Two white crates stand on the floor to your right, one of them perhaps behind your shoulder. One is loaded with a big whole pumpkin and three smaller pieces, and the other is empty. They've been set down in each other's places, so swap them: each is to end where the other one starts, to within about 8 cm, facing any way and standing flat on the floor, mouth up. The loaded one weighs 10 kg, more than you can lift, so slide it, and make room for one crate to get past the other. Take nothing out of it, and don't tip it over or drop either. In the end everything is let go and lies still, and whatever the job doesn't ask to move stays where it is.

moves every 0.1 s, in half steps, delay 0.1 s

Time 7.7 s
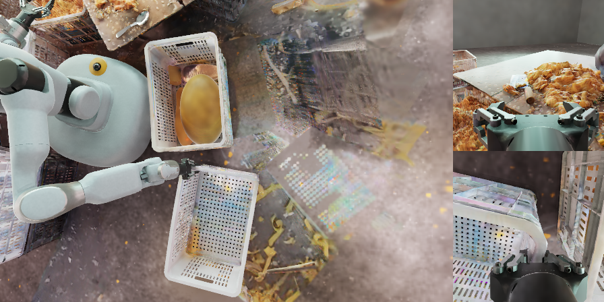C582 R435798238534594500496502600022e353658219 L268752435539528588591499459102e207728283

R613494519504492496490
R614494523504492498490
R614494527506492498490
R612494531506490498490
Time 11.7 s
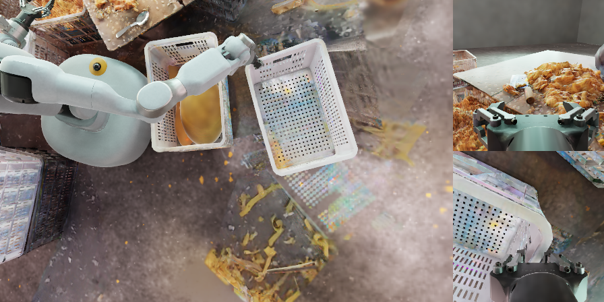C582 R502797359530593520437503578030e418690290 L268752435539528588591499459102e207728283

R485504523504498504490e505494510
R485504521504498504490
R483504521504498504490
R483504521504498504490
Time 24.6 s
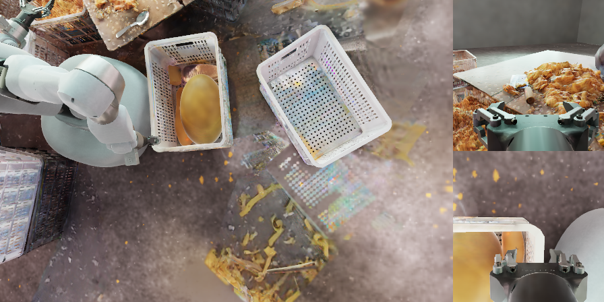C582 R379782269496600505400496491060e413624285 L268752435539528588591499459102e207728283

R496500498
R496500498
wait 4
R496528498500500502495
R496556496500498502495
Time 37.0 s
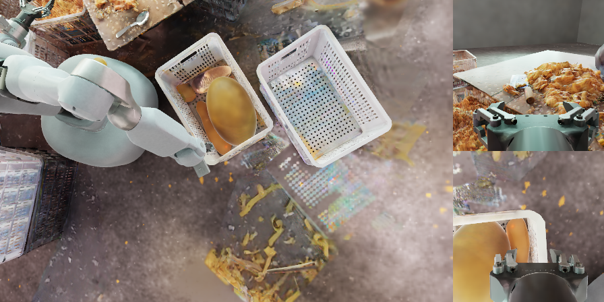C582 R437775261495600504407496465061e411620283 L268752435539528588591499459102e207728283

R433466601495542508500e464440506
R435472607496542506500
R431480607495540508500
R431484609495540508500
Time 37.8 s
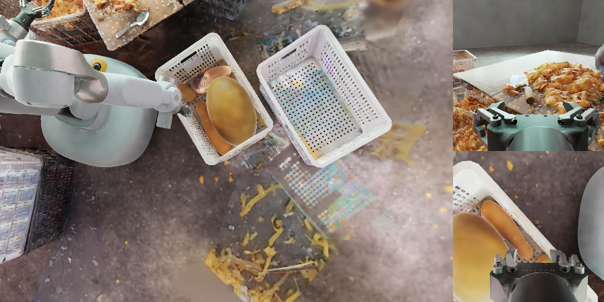C582 R415768302489599498405490528061e404608285 L268752435539528588591499459102e207728283

R431510611494534504500
R429514615496534504500
R429520615496536502500
R429524615498536502500e545570517
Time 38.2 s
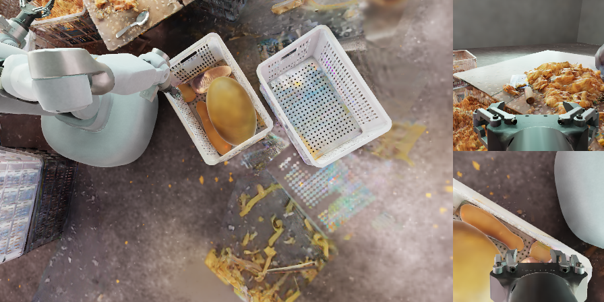C582 R404771323489599496417493555061e409617285 L268752435539528588591499459102e207728283

R429530611498536502500e549586521
R433536605498536500500
R434536595502534500500
R441532584504532500500
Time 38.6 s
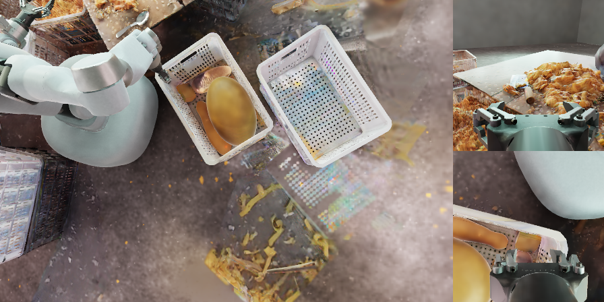C582 R392777343490599497434495575061e418637285 L268752435539528588591499459102e207728283

R452526565502526500500
R458524555504520502500
R469518542504514502500
R478512528502512500500
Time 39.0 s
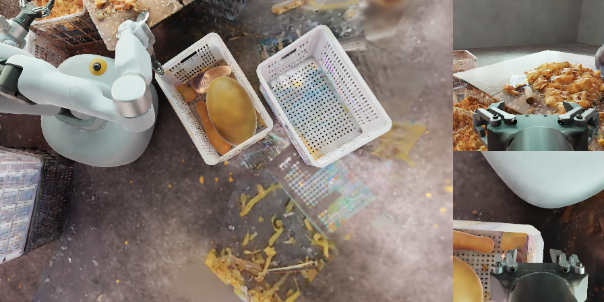C582 R385781353490600499446496584061e421660280 L268752435539528588591499459102e207728283

R489506519502506500500
R493502511
R498500504
R496502502
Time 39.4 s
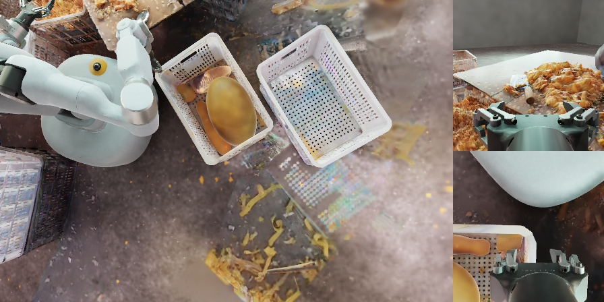C582 R384782355491600500448496585061e420668279 L268752435539528588591499459102e207728283

hold
hold
hold
hold
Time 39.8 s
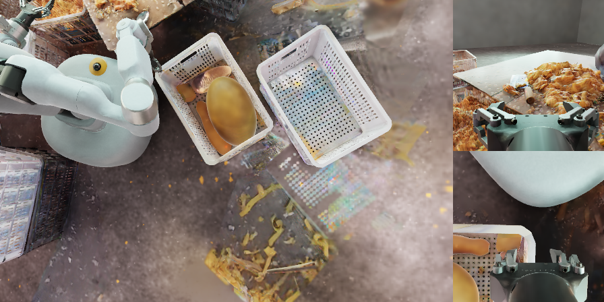C582 R384782356490600500448495585061e419670279 L268752435539528588591499459102e207728283

R498528496500502502495
R498552494500502502495
R493566488498502502491
R491568491500502502493
R491570493
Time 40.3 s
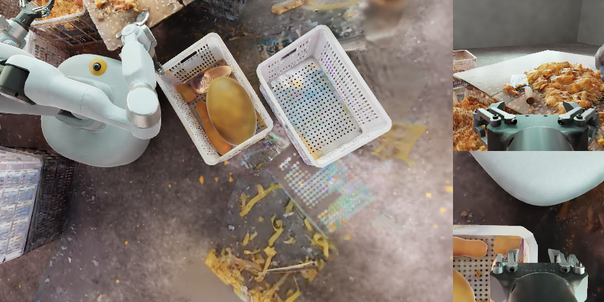C582 R384793355490600501449494586052e418678278 L268752435539528588591499459102e207728283

R493572492
R493550492498502502479
R498526494498502502480
R509504487496500498485
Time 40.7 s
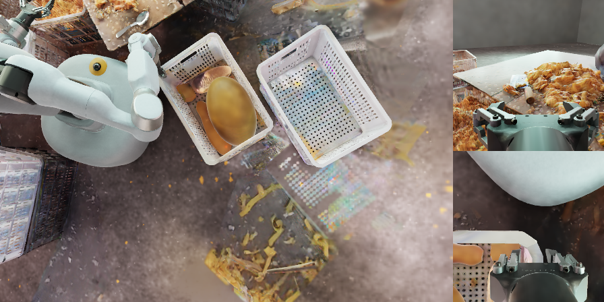C582 R383803354489599501450494586034e415686277 L268752435539528588591499459102e207728283

R513498479494500498500
R516500473494500496500
R518506469494500496500
R521510460490498495500
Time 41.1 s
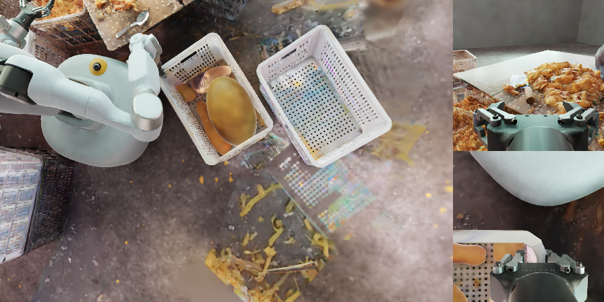C582 R384803353489599500450495586032e415686277 L268752435539528588591499459102e207728283

R525514454487498493500e500498494
R523514450487498493500
R519514447487498493507
R516514439488496495500
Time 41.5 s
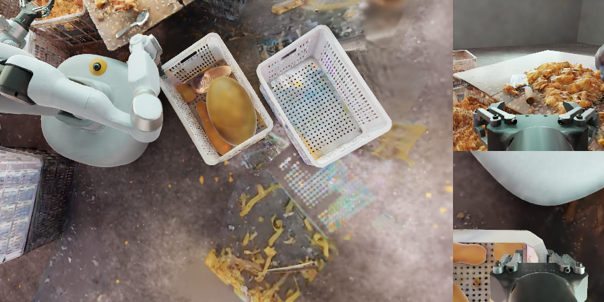C582 R384803352490600500449495586035e415685276 L268752435539528588591499459102e207728283

R511514431488494495500
R511514427486494495500
R513516417486492493500e510460495
R510516405484490493500e510454497
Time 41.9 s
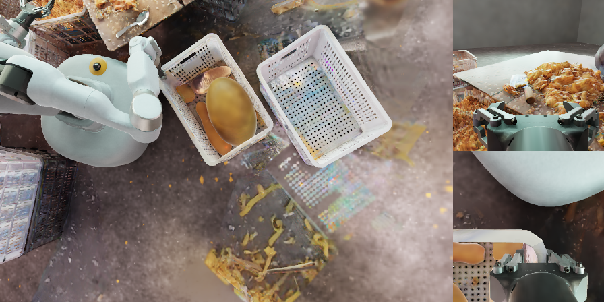C582 R383803352490600502448493585033e416682276 L268752435539528588591499459102e207728283

R506512403484490495500
R512514373479488491500e518428497
R503512394482490493500
R511516423486494495500
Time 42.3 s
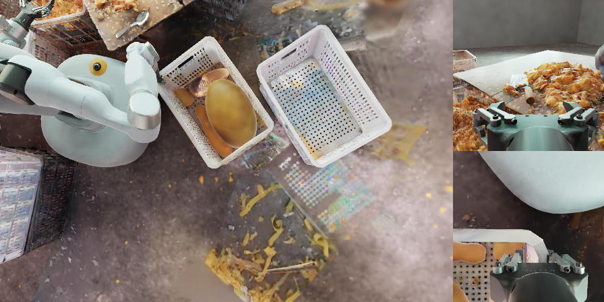C582 R381803346490600500445494583033e417677275 L268752435539528588591499459102e207728283

R516514409486492493500e510452503
R510512409484492493500
R513508423486494493500
R516508411486492493500e511448511
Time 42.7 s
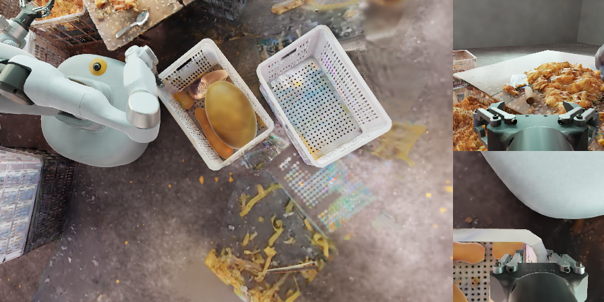C582 R380804342491600501443494582033e418674276 L268752435539528588591499459102e207728283

R512508409486490493500
R515510429487494493500
R515510429488494495500
R517512429488494495500
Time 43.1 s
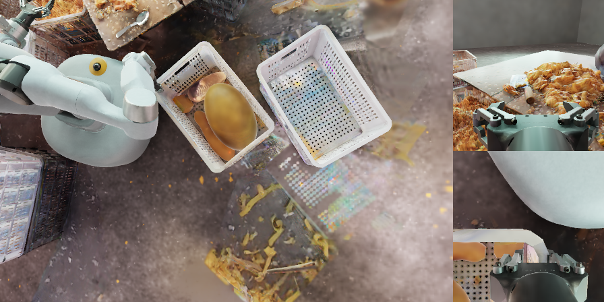C582 R378803335491600500439494579036e419668277 L268752435539528588591499459102e207728283

R517518425486494493500
R518518413486492493500e505472510
R516516409484492493500
R516514411484494493500
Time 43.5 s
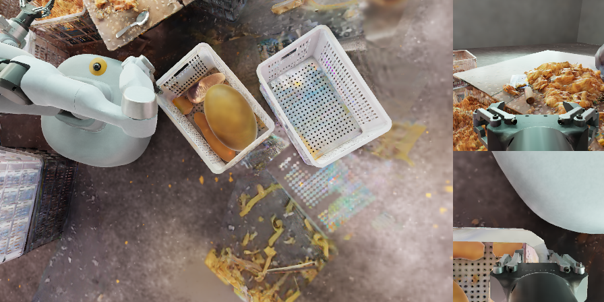C582 R377804332492600501436494577036e420665278 L268752435539528588591499459102e207728283

R520514408484494493500e505470516
R518514403482494493500
R521514398482494493500e507466518
R517512395482492493500
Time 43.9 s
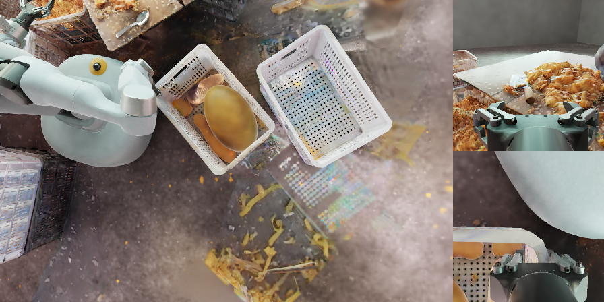C582 R377804328492600501434494575036e420663279 L268752435539528588591499459102e207728283

R518512411484494493500e505476516
R520510402482494495500
R520510414484494495500
R523510420486494493500
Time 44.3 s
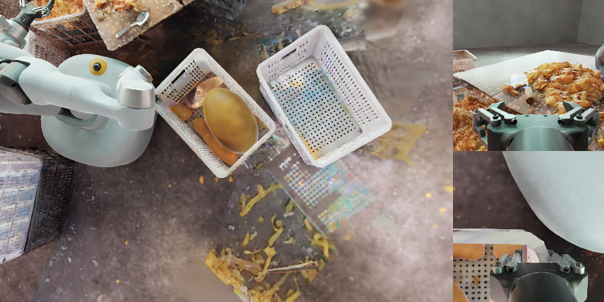C582 R375804322492600500431495573036e421659282 L268752435539528588591499459102e207728283

R523512422487494491500e503488508
R524512412485494491500
R525510418484496493500
R529512400483494491500e503478516
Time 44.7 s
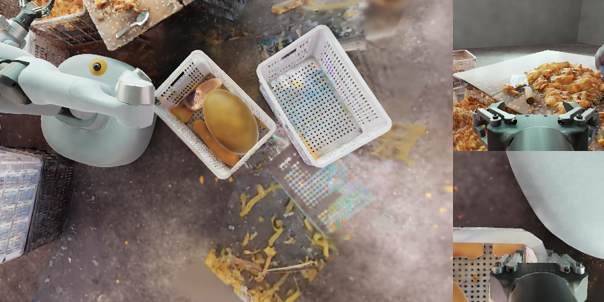C582 R375805321493600502430494571033e421657283 L268752435539528588591499459102e207728283

R523510396482494493500
R522510404482494493500
R529510392482492493500e503478518
R523508398480496493500
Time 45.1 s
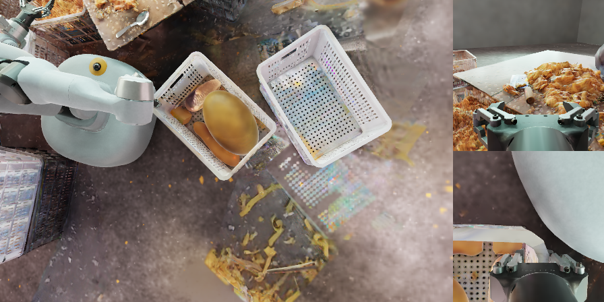C582 R375805315494600502427494568036e422655284 L268752435539528588591499459102e207728283

R525508416484496493500
R530508404481496491500e503484514
R524506406482496493500
R525506424484496493500
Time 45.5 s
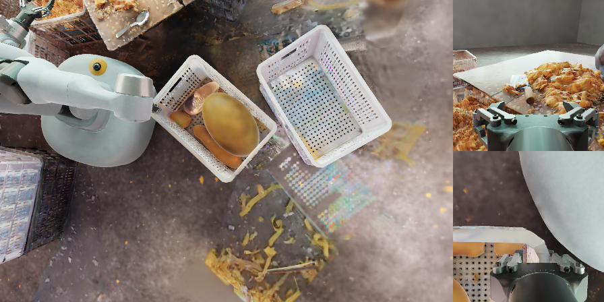C582 R374805310494600500426495567036e422654286 L268752435539528588591499459102e207728283

R527506430486496493500
R533506424486496493500e501488512
R531506428486498493500
R532506444487498491500
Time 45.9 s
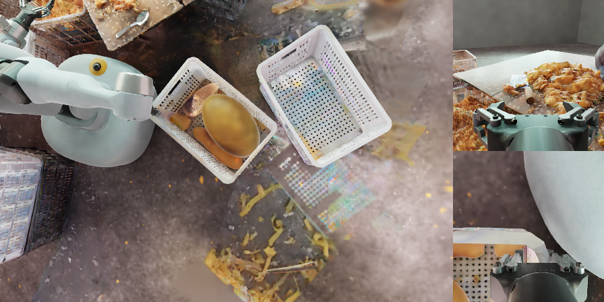C582 R373806307493600499425495565034e422653286 L268752435539528588591499459102e207728283

R538506443487498491500e501490510
R533504448487500493500
R533504450487500493500
R500500500500500500500
